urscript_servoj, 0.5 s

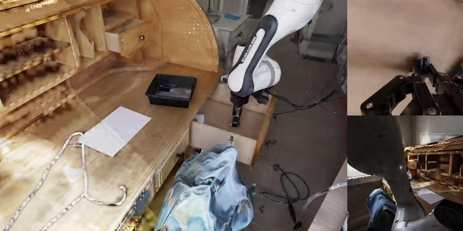R joints -16 49 -1 -116 2 166 -47, 524 -162 -134, 0 0 -100, -51 86 0, 19. Camera 148 613 525, 55 -58 -60, -73 -69 0
servoj([-0.2828, 0.8567, -0.0093, -2.0312, 0.0263, 2.9046, -0.8224])
rq_move(199)

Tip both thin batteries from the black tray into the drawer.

servoj([-0.2798, 0.8515, -0.0115, -2.0384, 0.0261, 2.9041, -0.8199])
rq_move(244)
